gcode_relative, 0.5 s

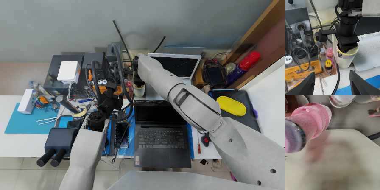R 654 76 93, 0 2 -100, 100 -5 0, 56. L 481 178 273, 85 -24 -47, -27 -96 1, 50. Base. Head 0 64. Camera 160 58 918, 43 -1 -90, 2 -100 2

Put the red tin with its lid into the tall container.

T1 G91 G1 X0.5 Y0.6 Z0.9 A0.1 B-0.1 C0.0 S40.4
T2 G91 G1 X0.0 Y0.0 Z0.0 A0.0 B0.0 C0.0 S49.3
